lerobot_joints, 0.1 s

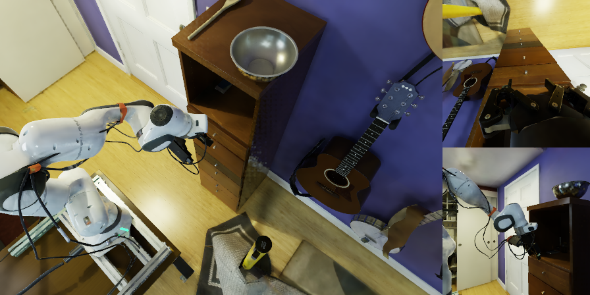R joints -14 -21 4 -153 13 158 -18, 492 -86 264, 45 -2 -89, 3 100 -1, 86. Camera 116 -532 1284, 33 31 -89, 68 -73 0
{"j1.pos": -13.8, "j2.pos": -21.0, "j3.pos": 3.8, "j4.pos": -153.5, "j5.pos": 12.5, "j6.pos": 158.1, "j7.pos": -17.7, "grip.pos": 100}

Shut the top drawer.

{"done": true}
